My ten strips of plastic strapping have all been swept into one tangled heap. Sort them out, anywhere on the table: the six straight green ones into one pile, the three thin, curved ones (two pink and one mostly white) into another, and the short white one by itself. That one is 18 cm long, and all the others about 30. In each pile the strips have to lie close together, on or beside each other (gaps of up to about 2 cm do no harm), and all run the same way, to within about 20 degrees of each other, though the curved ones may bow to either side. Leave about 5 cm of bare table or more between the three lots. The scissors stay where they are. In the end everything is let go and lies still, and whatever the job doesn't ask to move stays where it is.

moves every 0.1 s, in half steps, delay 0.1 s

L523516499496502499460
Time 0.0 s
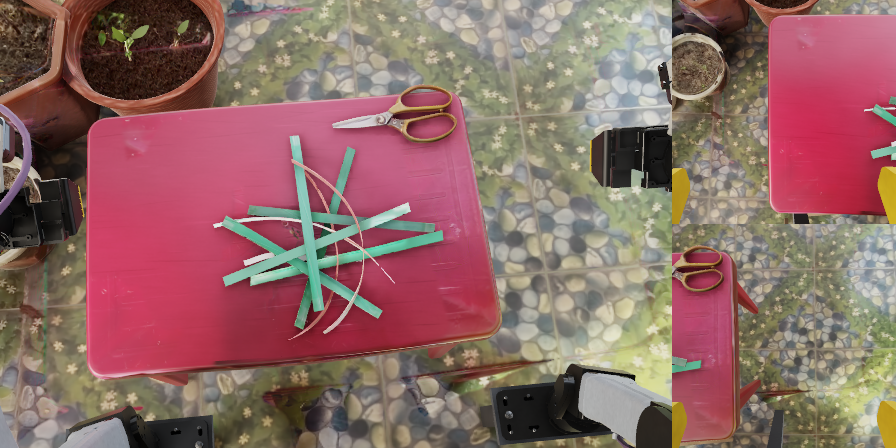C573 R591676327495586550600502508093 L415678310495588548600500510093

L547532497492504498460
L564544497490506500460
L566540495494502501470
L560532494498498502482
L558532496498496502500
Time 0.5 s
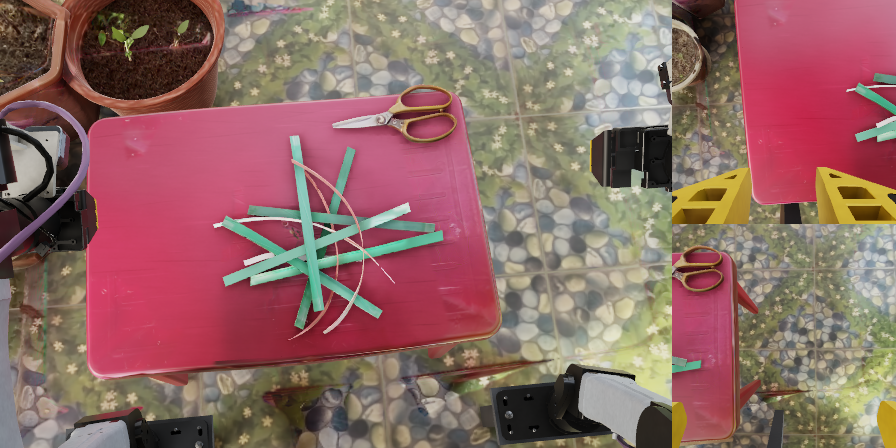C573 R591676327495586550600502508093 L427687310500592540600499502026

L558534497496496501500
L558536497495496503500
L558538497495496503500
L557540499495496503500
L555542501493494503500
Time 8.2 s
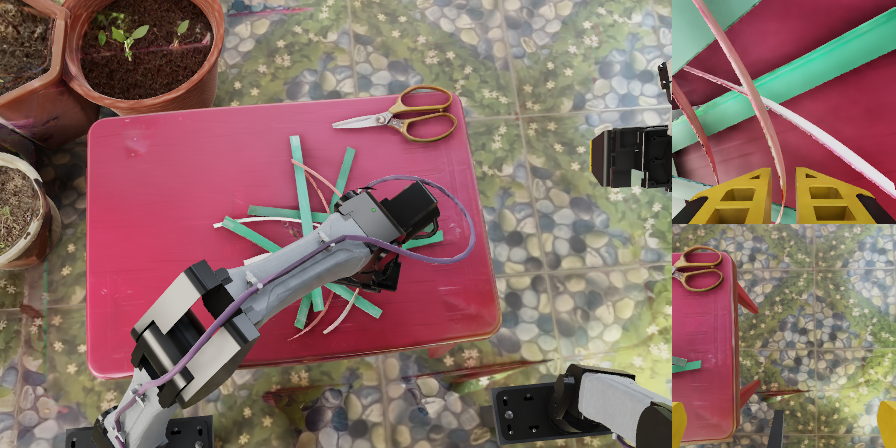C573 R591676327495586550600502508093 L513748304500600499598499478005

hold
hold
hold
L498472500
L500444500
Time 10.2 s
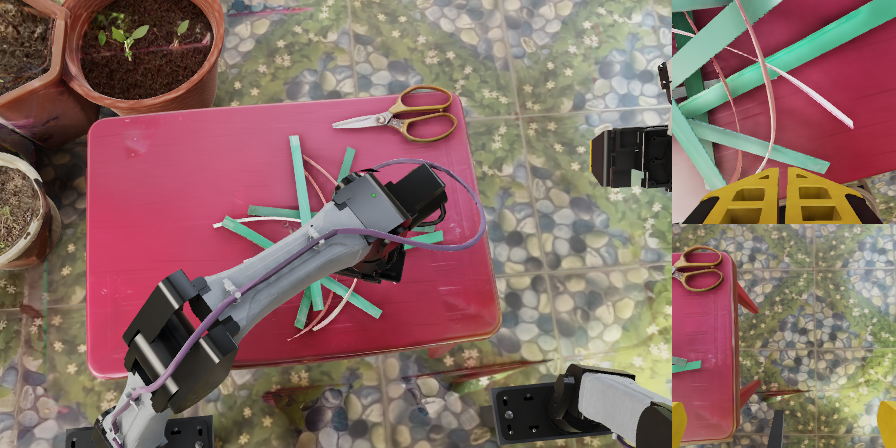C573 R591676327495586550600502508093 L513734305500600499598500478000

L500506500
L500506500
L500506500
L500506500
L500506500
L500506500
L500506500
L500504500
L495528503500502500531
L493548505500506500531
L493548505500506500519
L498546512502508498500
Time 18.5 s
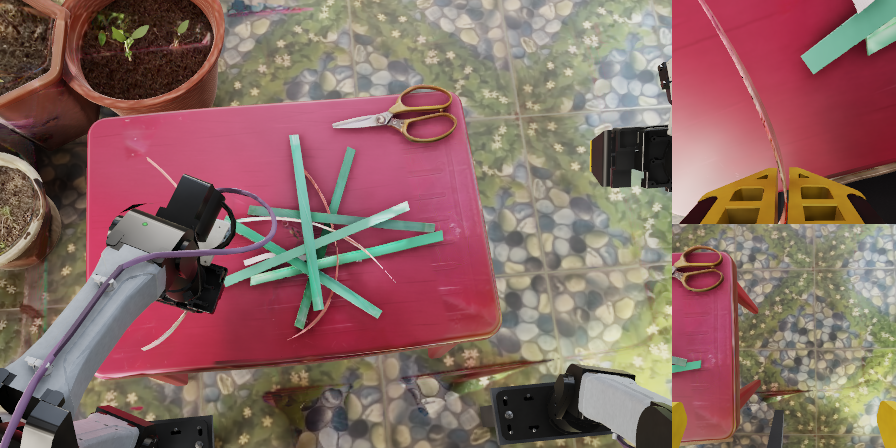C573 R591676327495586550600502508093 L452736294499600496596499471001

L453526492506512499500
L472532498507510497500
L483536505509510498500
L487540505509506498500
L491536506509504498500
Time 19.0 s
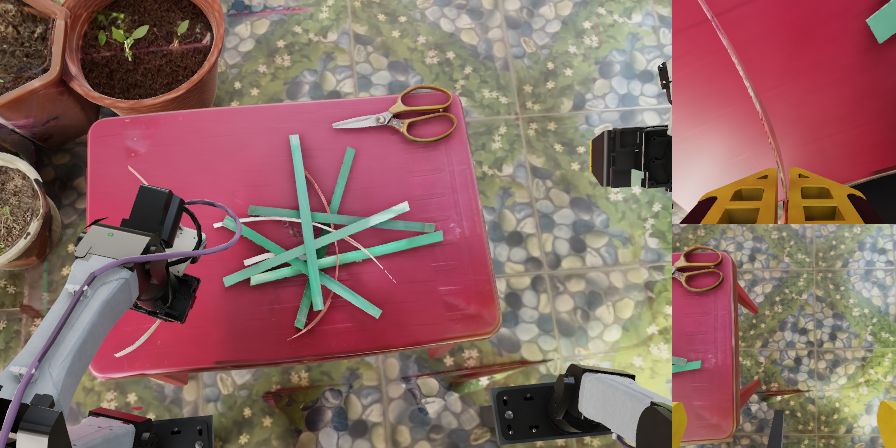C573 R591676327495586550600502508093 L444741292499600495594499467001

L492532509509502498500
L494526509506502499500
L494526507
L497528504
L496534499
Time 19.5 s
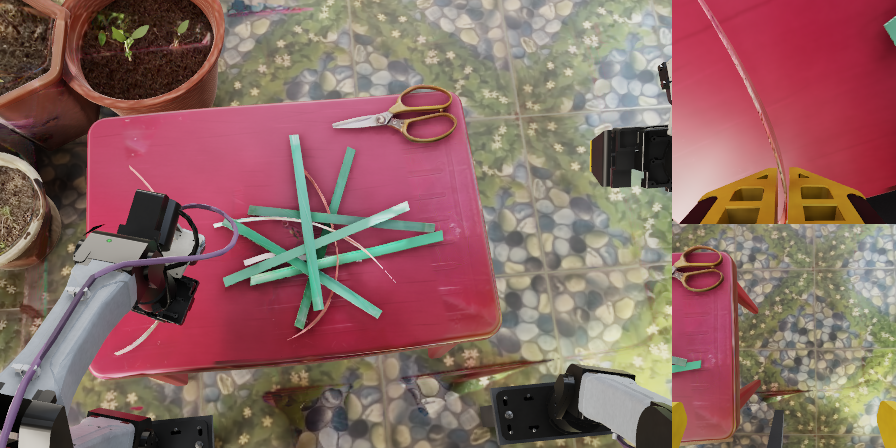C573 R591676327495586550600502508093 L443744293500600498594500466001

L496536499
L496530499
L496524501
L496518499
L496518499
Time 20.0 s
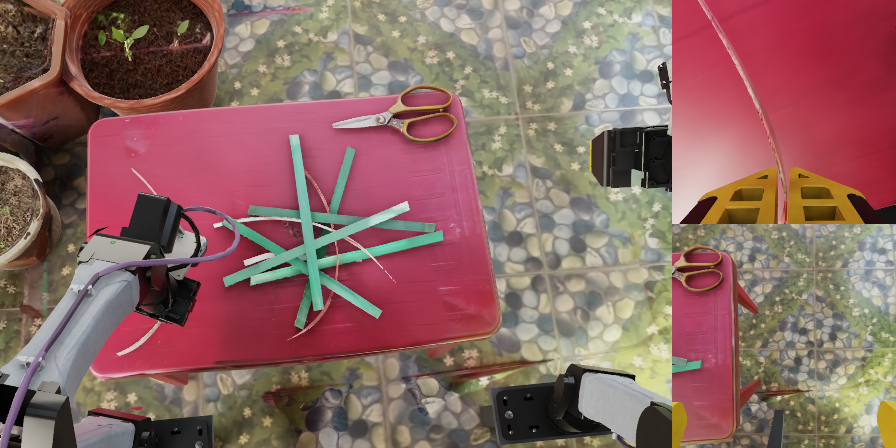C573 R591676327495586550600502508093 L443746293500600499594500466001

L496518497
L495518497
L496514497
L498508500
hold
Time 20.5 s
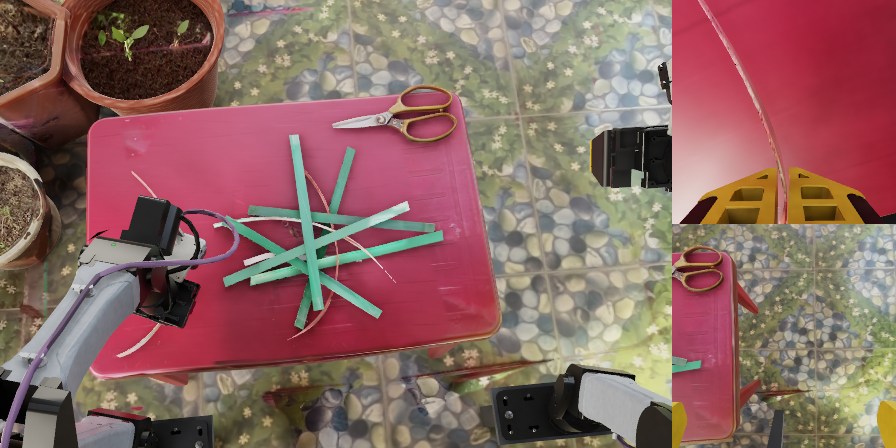C573 R591676327495586550600502508093 L442748293500600498594500466001

hold
hold
hold
hold
L500500498500500500518
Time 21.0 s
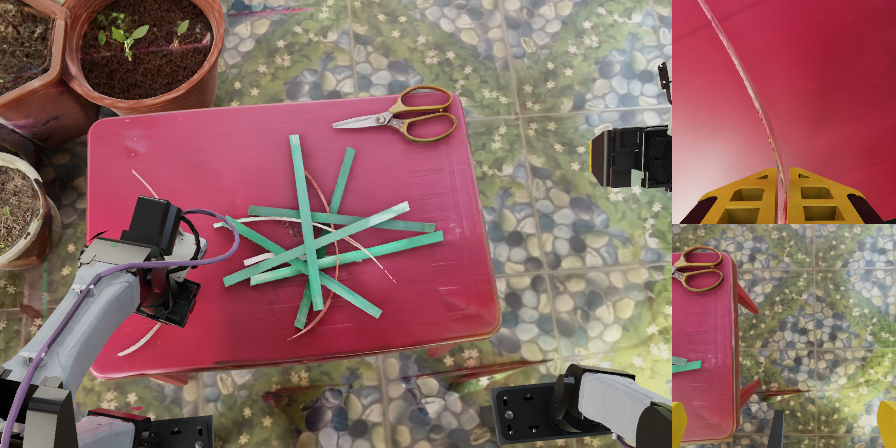C573 R591676327495586550600502508093 L442749293500600499594500466001

L500500498500500500518
L500500498500500500512
hold
hold
hold
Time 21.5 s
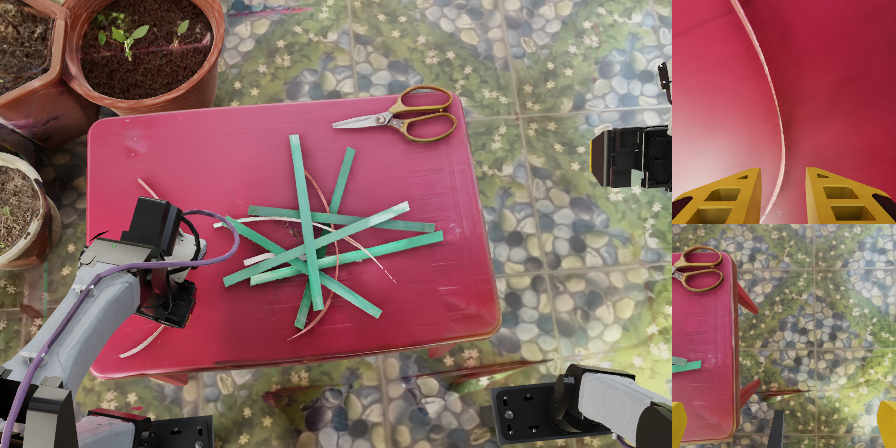C573 R591676327495586550600502508093 L442749293500600499594500466018

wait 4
R477516501496500499460 L500472500
R454534505492500498460 L500444500
R437548508490500500460 L494418501
R440548512492506498475 L489398502
R447542518496510497485 L473402492
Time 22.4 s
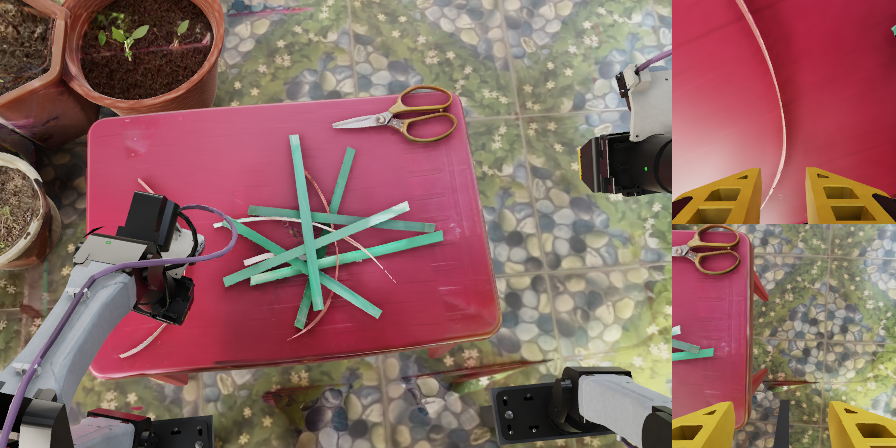C573 R582682326491590544599503513037 L442743294500600501594500466018

R447542520496512497500 L459412479494500499500
R447546522496512497500 L444426472492502500500
R446550526495512497500 L439432471492504498500
R446554526493512494500 L434438472494506499500
R444552525493512494500 L432440474494508499500
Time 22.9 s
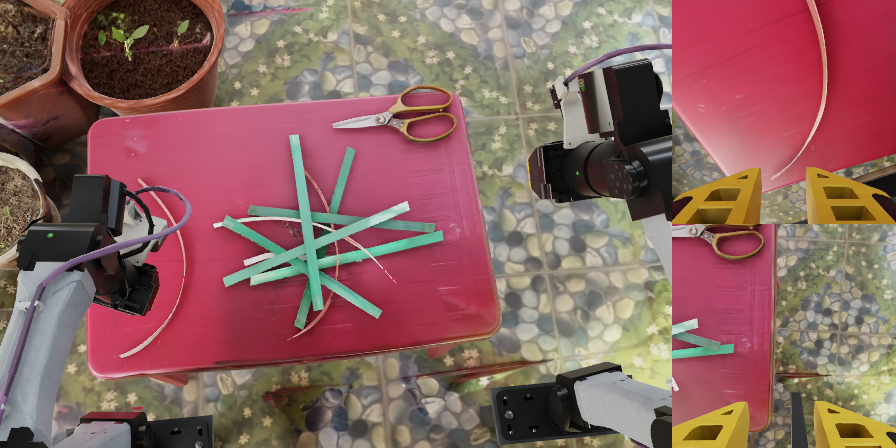C573 R567692327492593537599503514029 L430729294500600501595501470018

R442552525493510494500 L457454479496510497500
R442552523495510497500 L483468484496512497500
R442554523495510497500 L503478486496512497500
R443556521493510496500 L506480491498508498500
R441556521493510494500 L506480493
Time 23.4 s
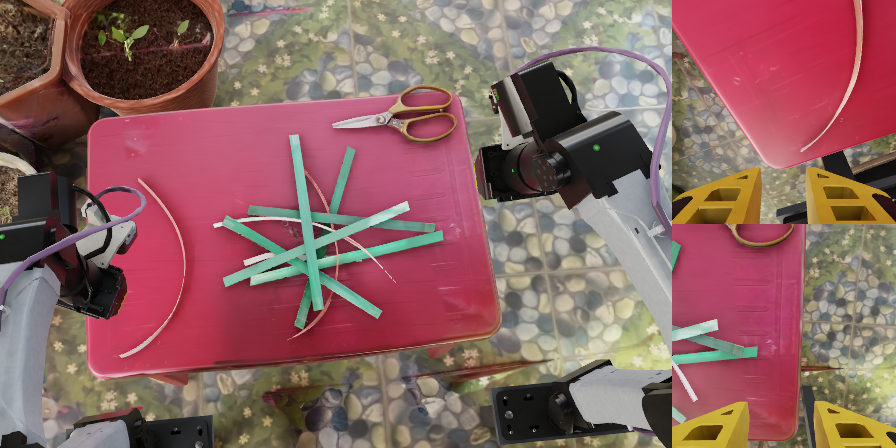C573 R555701329493595531599503514029 L424726292500600499595500467018

R439556520493508494500 L505480495
R437554520493508494500 L505482497
R439552520495508497500 L503486496
R436548522495508497500 L503494496
R434542525496508497500
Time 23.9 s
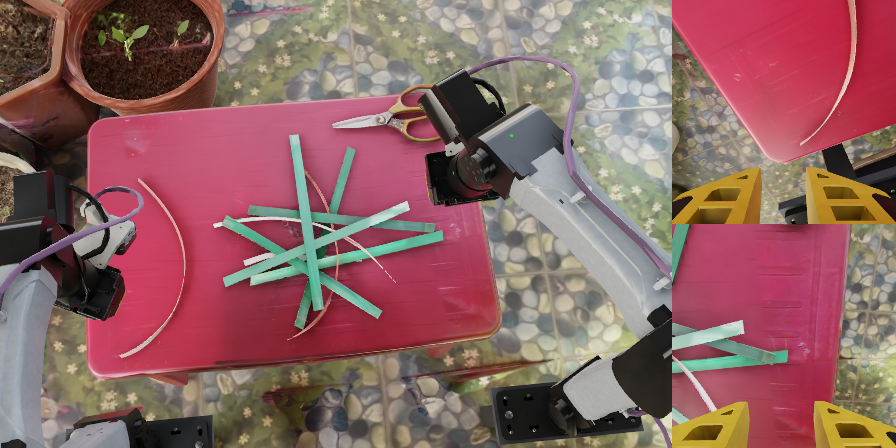C573 R542714330496598521599501514029 L424723291500600499594500466018

R429538526496506499500
R428540524496506499500
R428542522496506499500
R427544520494506499500
R427546518492504500500
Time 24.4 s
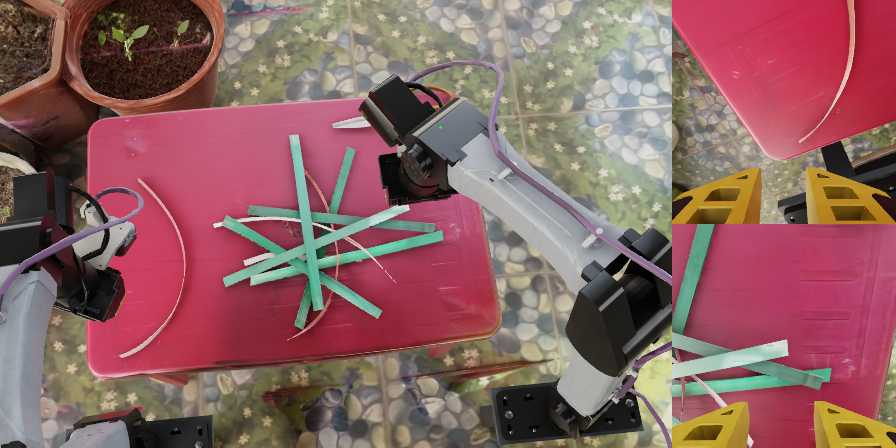C573 R528724332498599516599500514029 L424723291500600499594500466018

R427548516492504500500
R426546511490504500500
R421546508488504500500
R417540506486504499500
R420538500484504499500
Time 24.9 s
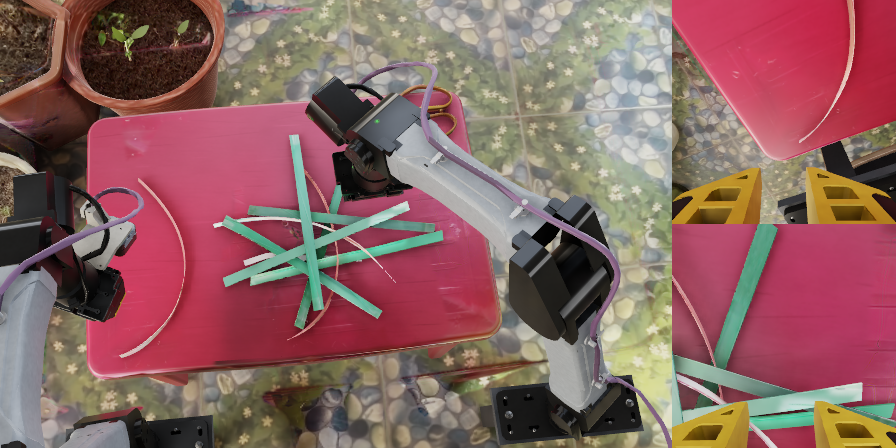C573 R512733337498599513599500514029 L424723291500600499594500466018

R455528489483504494500
R467522481481504492500
R472518478480504490500
R465516481482502490500
R483520474482502488500
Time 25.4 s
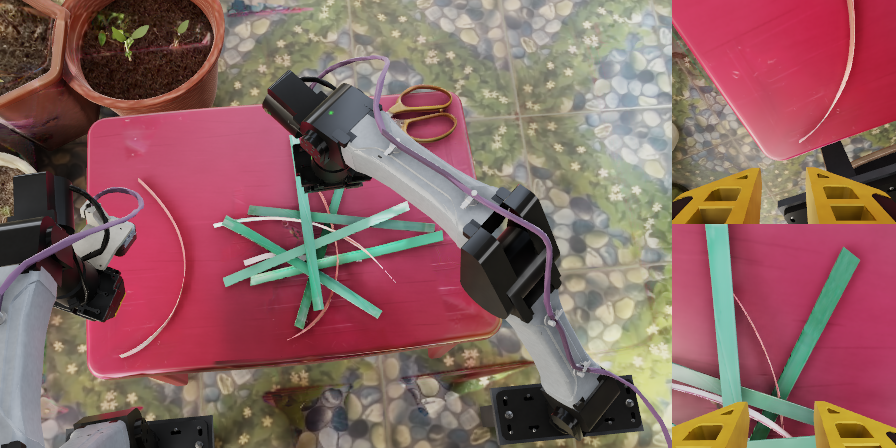C573 R499736341495599511599504514029 L424723291500600499594500466018

R494522470482502490500
R497518473483502492500
R492514480487502495500
R490516480489502496500
R490518478489502496500
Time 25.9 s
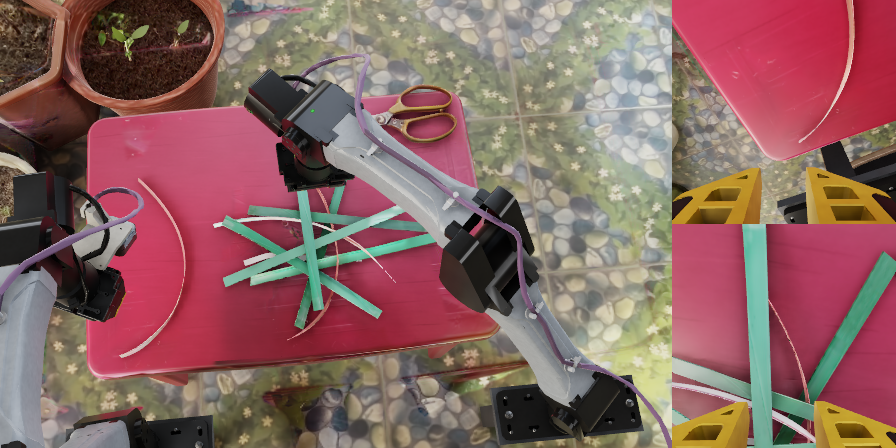C573 R494736340494599509599505514029 L425723291500600499594500466018

R492520478489502494500
R492520480491502496500
R493520482491502496500
R498520481489502494500
R499520484491502494500
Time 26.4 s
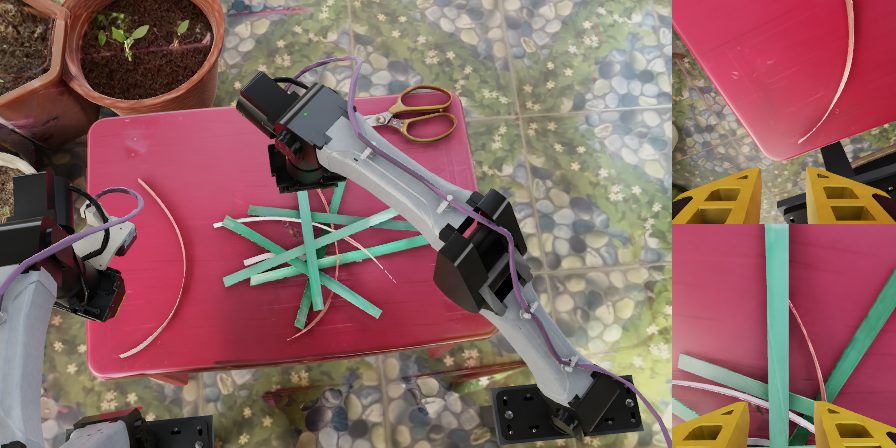C573 R491737340492599509599507515029 L425723291500600499594499466018

R504520482489502494500
R508520481489502492500
R508520481489502492500
R508520481489502492500
R508516483491500492500
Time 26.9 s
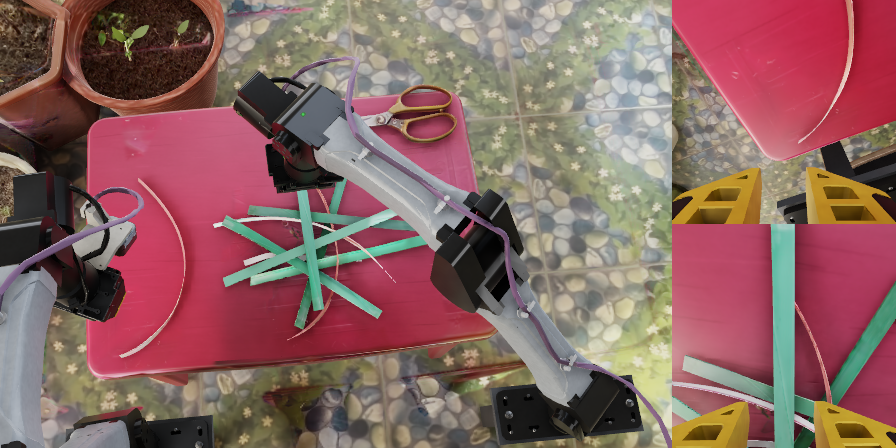C573 R490737340492599509599507514029 L425723291500600499594499466018

R507510487493500494500
R504502493
R502498498
hold
hold
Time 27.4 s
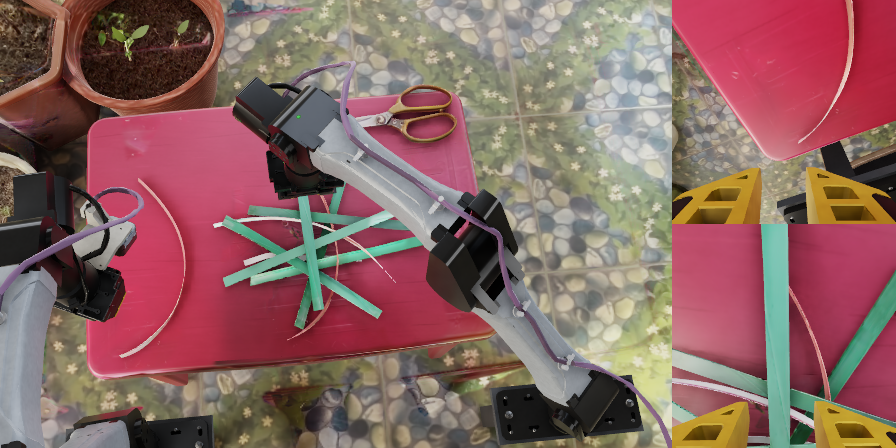C573 R491739338495600505599504514029 L425723291500600499594499466018

hold
R498514500498500498500
R497528495
R497528495
R495534493497500495500
R493536496
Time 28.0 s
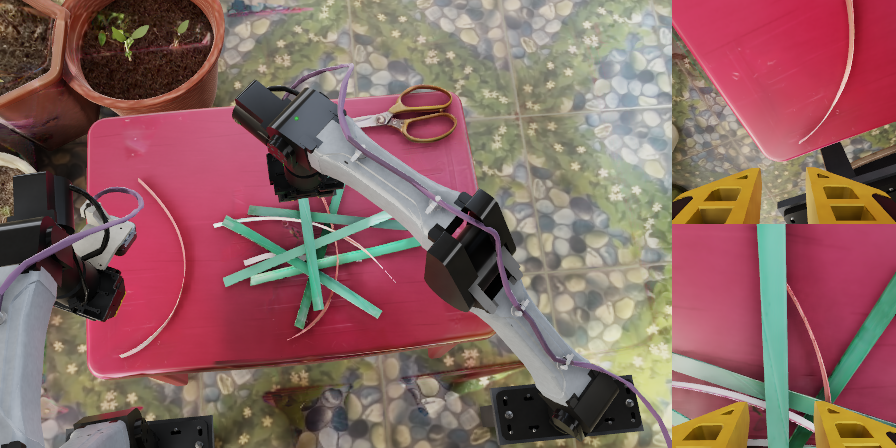C573 R491741337496600504599503514029 L425723291500600499594500466018

R493540496496500497500
R492530500
R491524502
R491522504500500500500
R491524504
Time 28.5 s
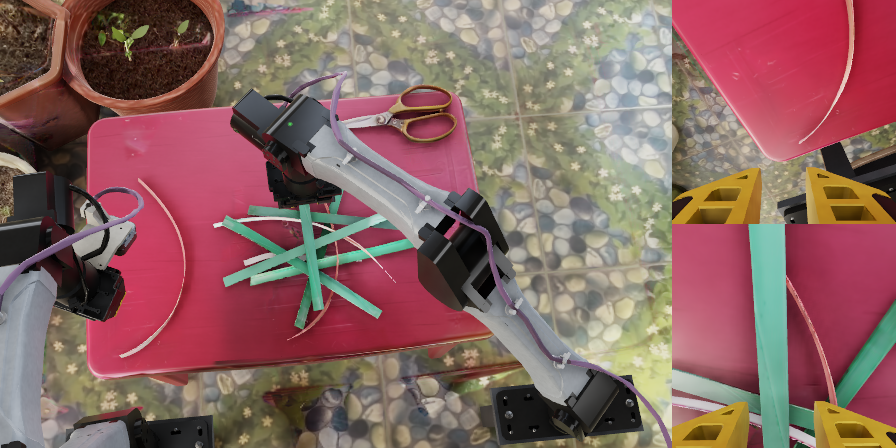C573 R491746336499600501599501513029 L425723291500600499594500466018

R491528504
R493524503
R493516505
R493516505
R493514505
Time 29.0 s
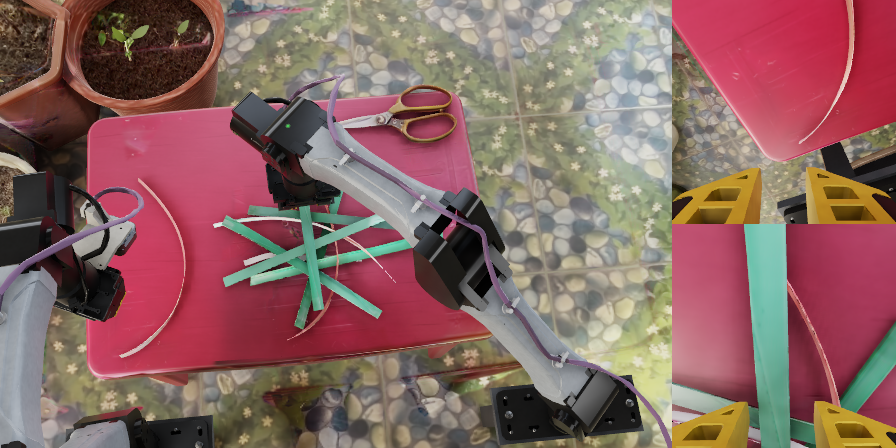C573 R491748336500600500599500513029 L425723291500600499594500466018

R493514505
R493514505
R493514503
R495512503
R496506501
R495498503
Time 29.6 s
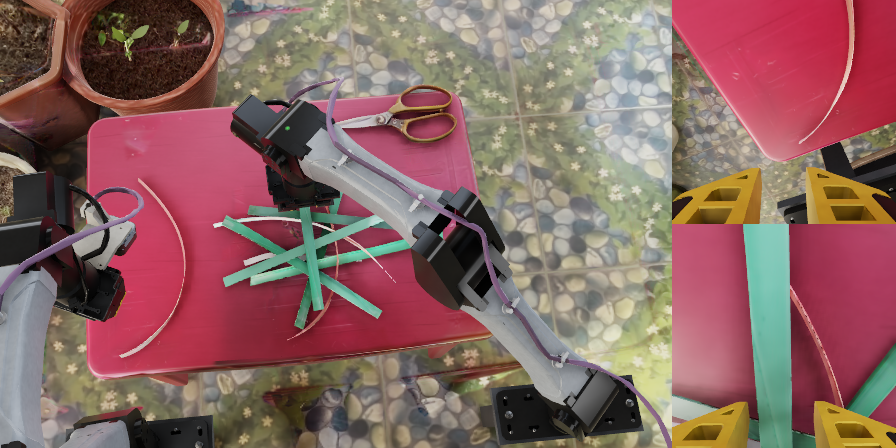C573 R490750336500600501599500513029 L425723291500600499594500466018

hold
hold
hold
hold
R500498500498500498471
R500498498498500498471
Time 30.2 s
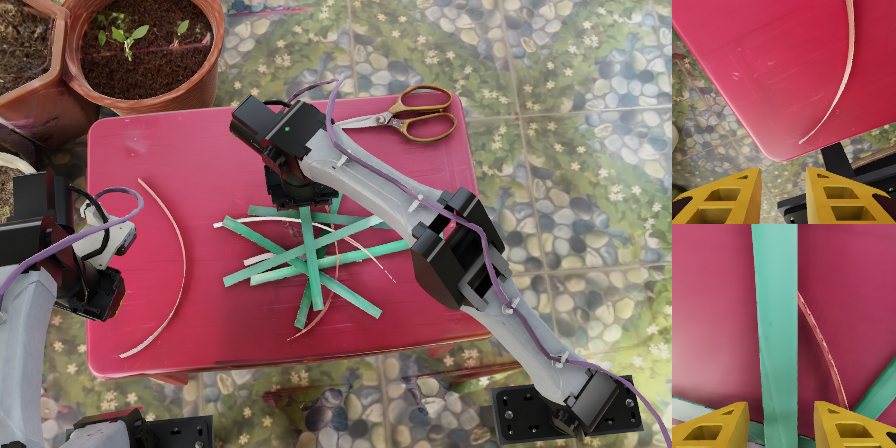C573 R490750336499600501599501514022 L425723291500600499594500466018

R500496500498500498485
R505498495498500498485
R505498495498500498485
R507478495500500500490
R507458495502500502490
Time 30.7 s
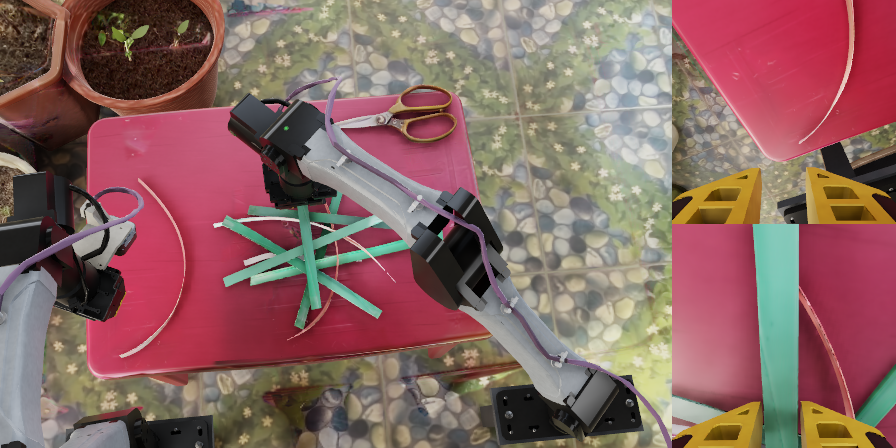C573 R489750337498600502599501514015 L425723291500600499594500466018

R505436497505500505490
R502416500508500510490
R497396504511500515490
R495378505516500520490
R493388507514500519490
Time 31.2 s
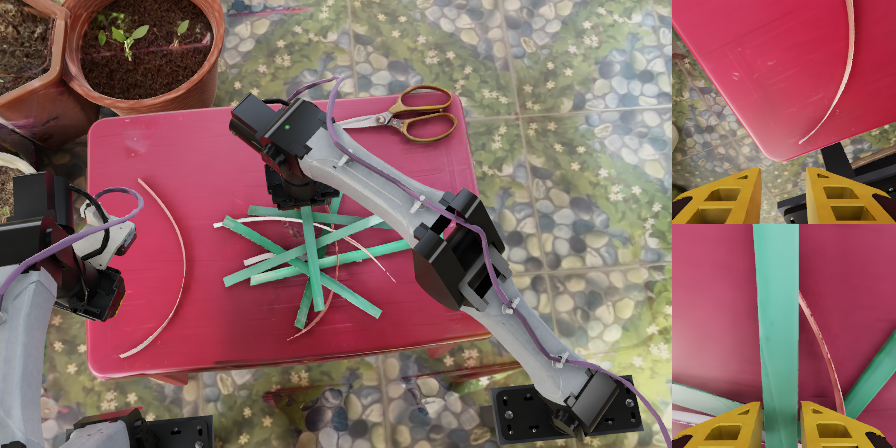C573 R490746336498600502599502514015 L425723291500600499594500466018

R495410505513500515490
R500442502508500510490
R500458502505500507490
R500460500505500507490
R500460502505500505490
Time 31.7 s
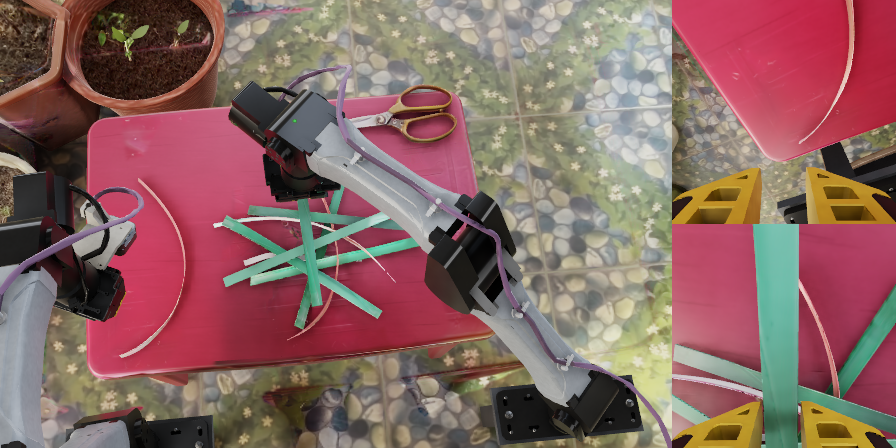C573 R489739336494600505599505514015 L425723291500600499594500466018

R500460502507500506490
R500464502505500505490
R497474504505500505490
R498490502
R500506500
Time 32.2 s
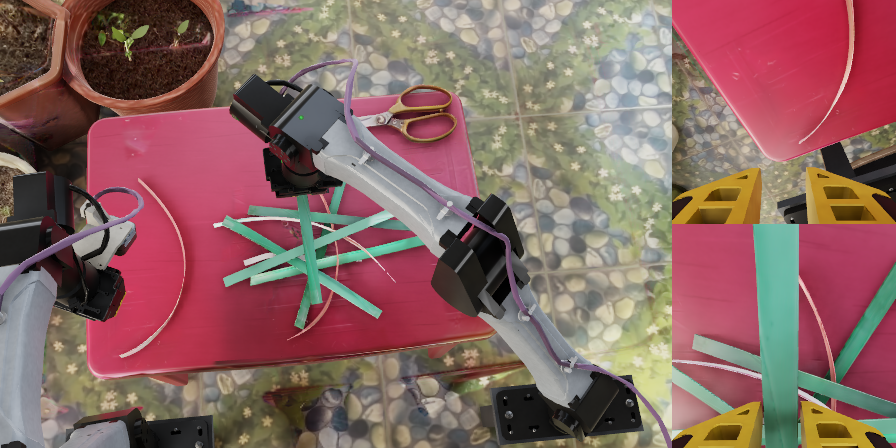C573 R489733337491599507599508514015 L425723291500600499594500466018

R500510500
R500510500
R500510500
R500510500
R500510500
R500510500
R500508502
R497504504
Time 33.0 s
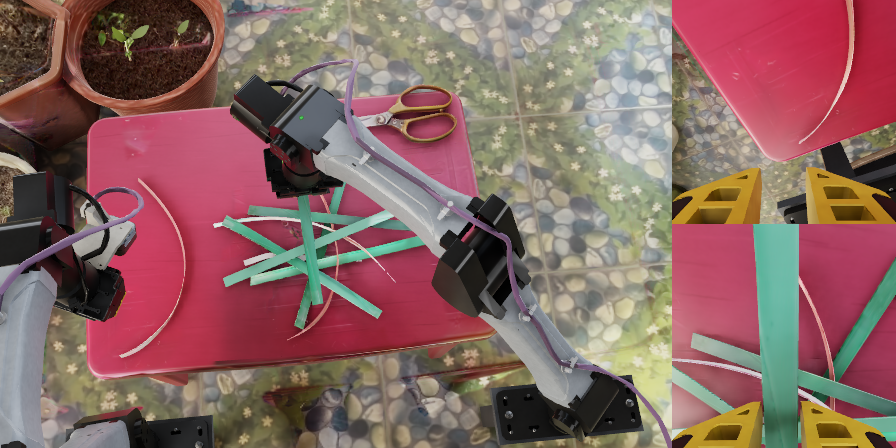C573 R490734336492599507599507514015 L425723291500600499594500466018

R495502503
R495502503
R526504501
R555506499
R578498498502500500490
R577474512511500508490
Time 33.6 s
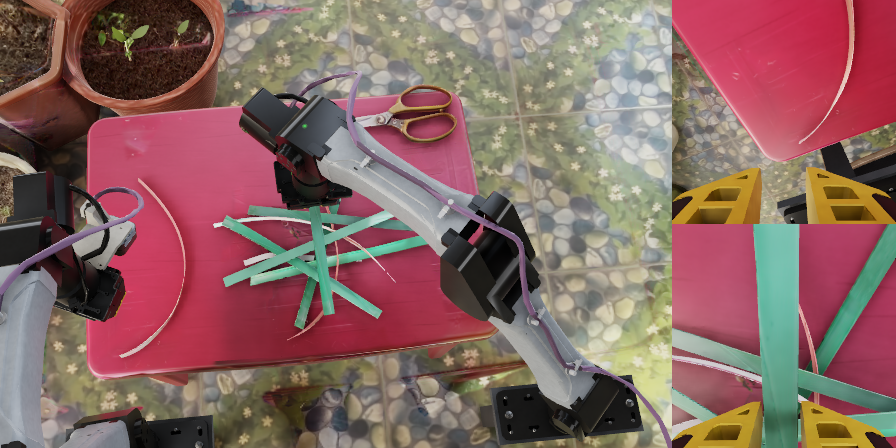C573 R496739332498600502599502513015 L425723291500600499594500466018

R572464525516500511490
R573470521514498509490
R574480517513496507490
R581490514511496504490
R583490515512496502490
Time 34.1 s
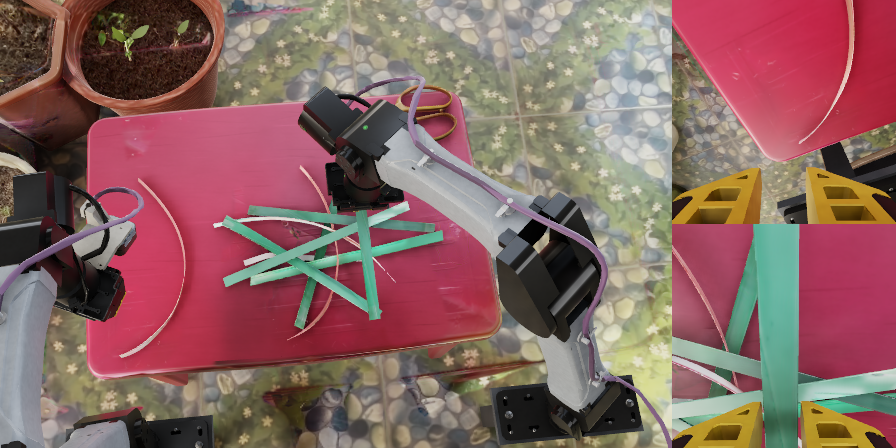C573 R513737331496600504599503510015 L425723291500600499594500466018

R583486515512496502490
R583486515512494502490
R585488513512494500490
R587490512512494500490
R587490512511494498490
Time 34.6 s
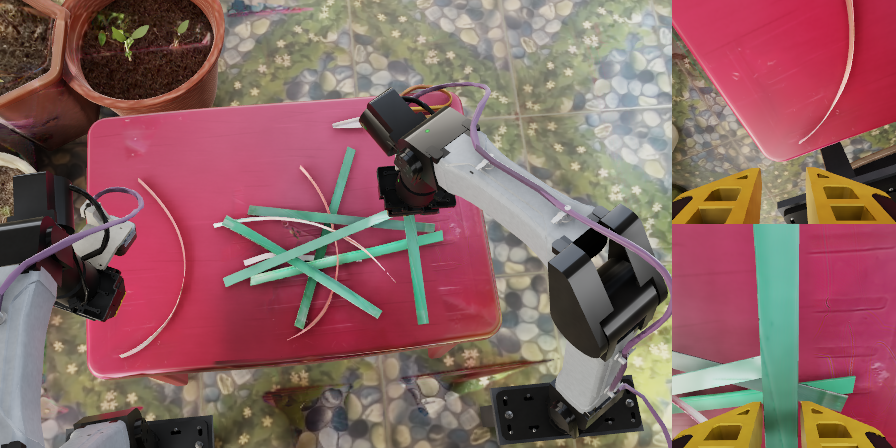C573 R531737330497600504600503508015 L425723291500600499594500466018

R588494510511494498490
R587498512511494498490
R582516509511494496490
R569528510511494496490
R548526514511492496490
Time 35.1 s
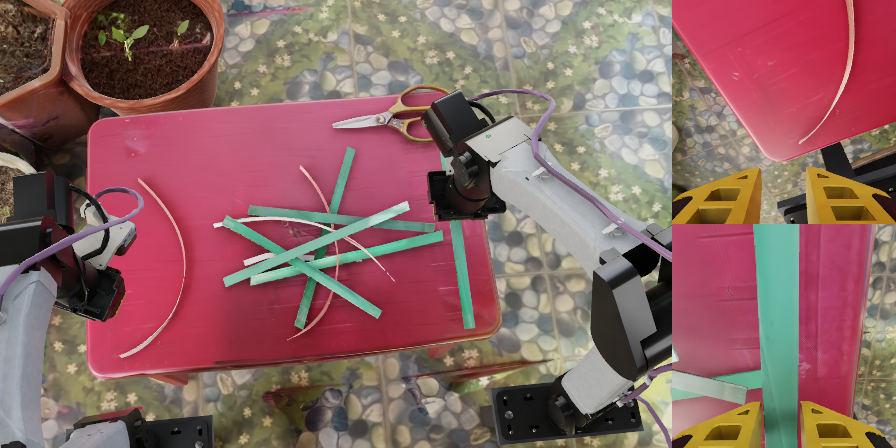C573 R548739328497600505600502506015 L425723291500600499594500466018

R529528518511492498490
R516526522513492498490
R512528519513494498490
R513528517511496498490
R514524519509496498490
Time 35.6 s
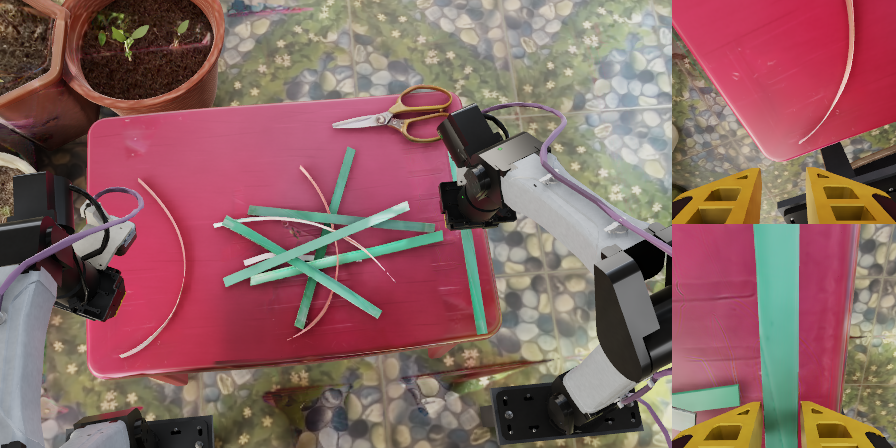C573 R552746328497600506600503508015 L425723291500600499594500466018

R514520519507496497490
R513520517507498497490
R512526513505498495490
R513530509503496495490
R513530509501496494490
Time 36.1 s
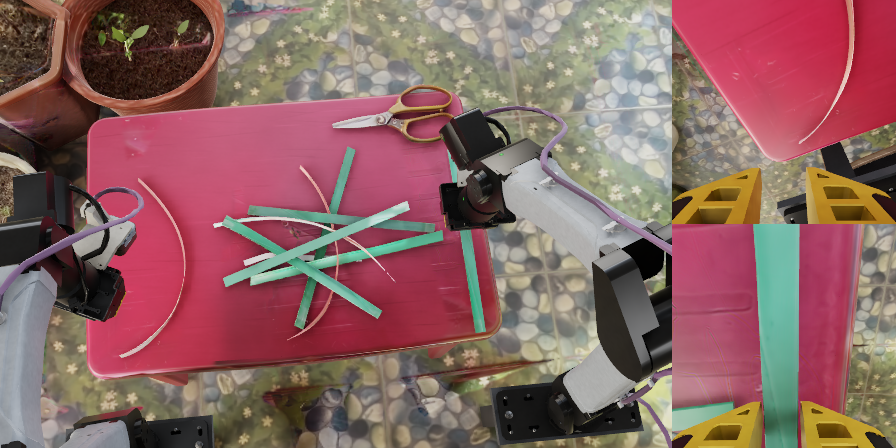C573 R552748329495599509600504508015 L425723291500600499594500466018

R513528509501498494490
R513524507499498494490
R515520507499498494490
R515518507499498494490
R515518505499498494490
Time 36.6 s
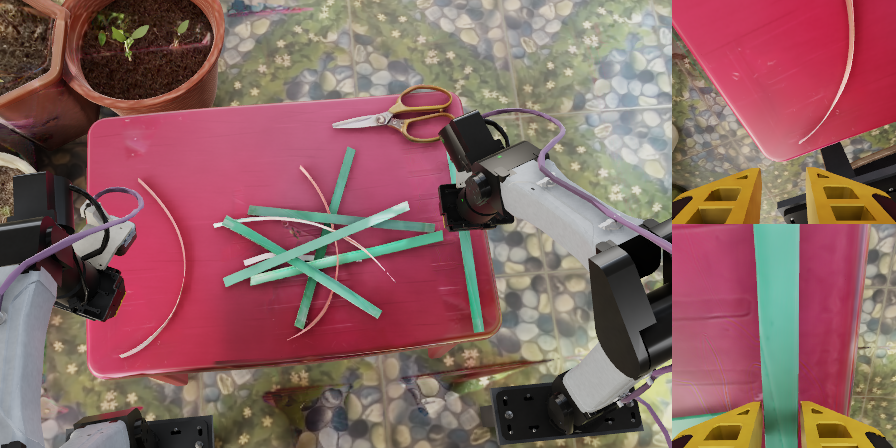C573 R552749329495599510600504508015 L425723291500600499594500466018

R513516507499498494490
R513514505501498494490
R509508504
R506504501
hold
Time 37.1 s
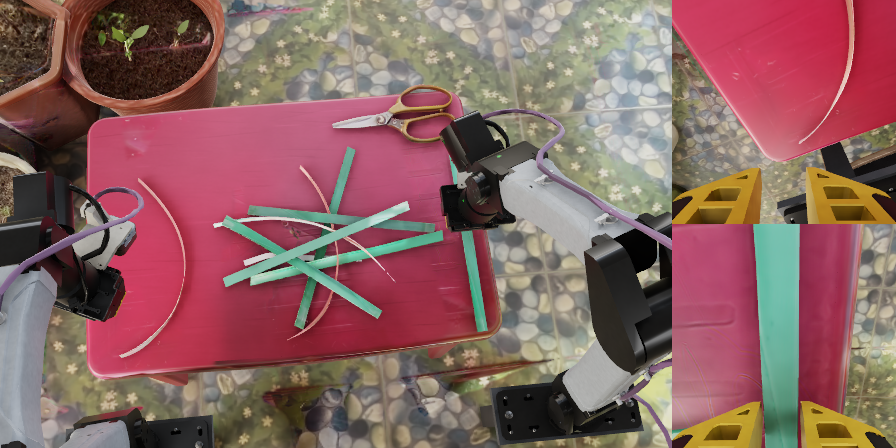C573 R553751330497599510600502509015 L425723291500600499594500466018

hold
hold
hold
R500500500498500500514
R500500500498500500514
R500500500500500500512
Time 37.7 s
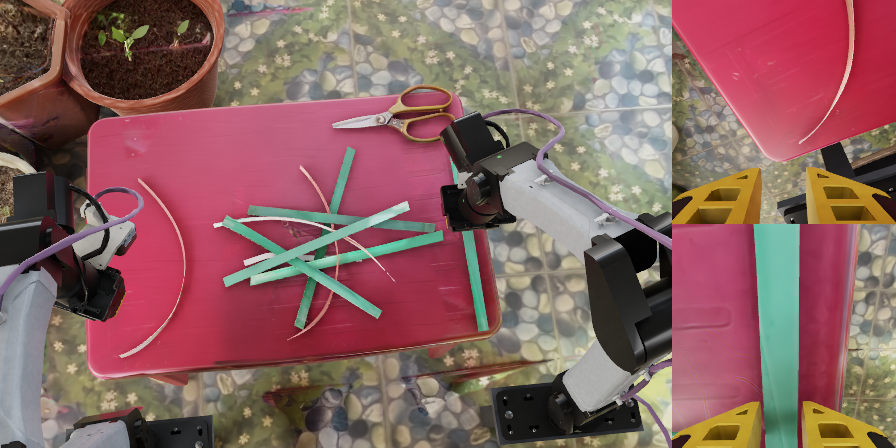C573 R554752330498599510600501510022 L425723291500600499594500466018

hold
hold
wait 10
R500478500
R498458500
R494438501500484500500
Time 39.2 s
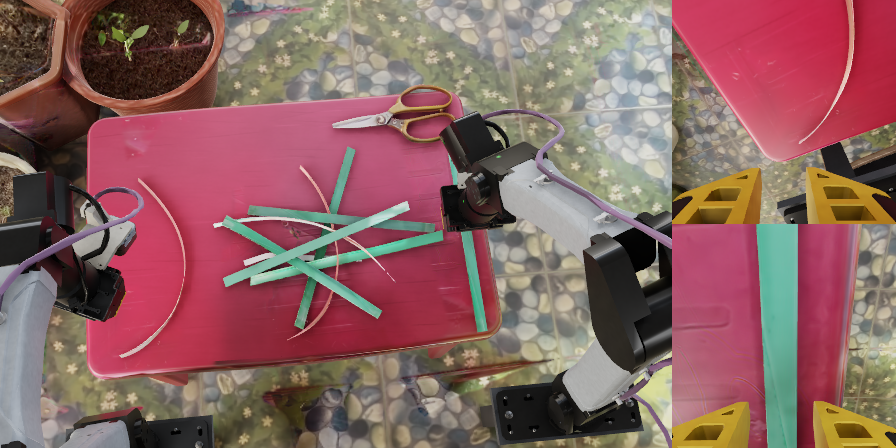C573 R554752330498600510600501510028 L425723291500600499594500466018

R489420502500466500500
R478416498500454502500
R468422487496446501500
R454440474492442498500
R441452468492440500500
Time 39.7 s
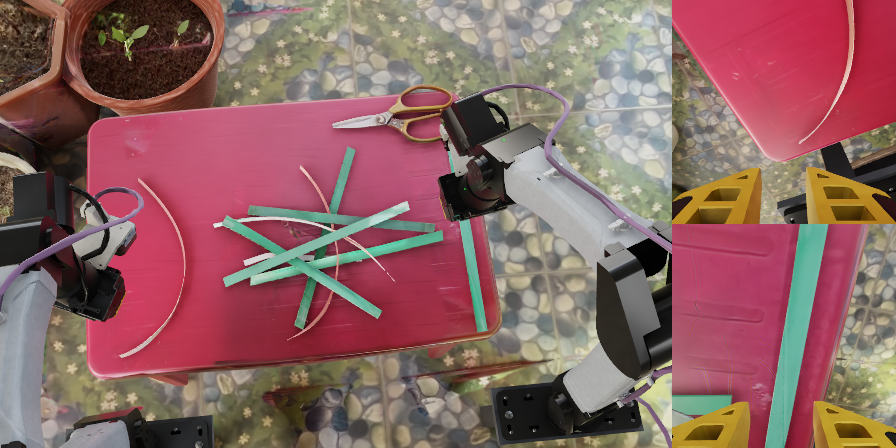C573 R551742333497599511596499529028 L425723291500600499594500466018

R435468466490440500500
R435480468490442500500
R435488470488442500500
R433498470486442497500
R433500468486442497500
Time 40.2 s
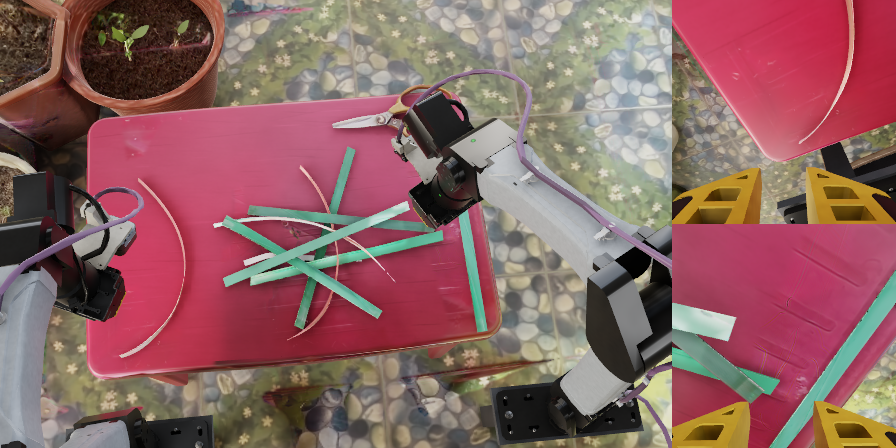C573 R538737330496599510577497564028 L425723291500600499594500466018

R433500468486442499500
R433498468486442499500
R433498468486442499500
R433500468486442497500
R433500466486442497500
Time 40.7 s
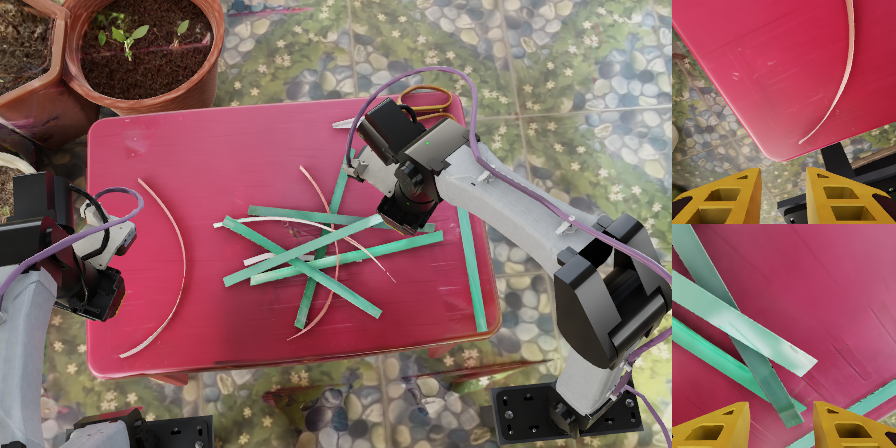C573 R527737327496600507553496585028 L425723291500600499594500466018

R434500464486442497500
R436500464486442497500
R436500462487440495500
R438502463487440495500
R438502463487440493500
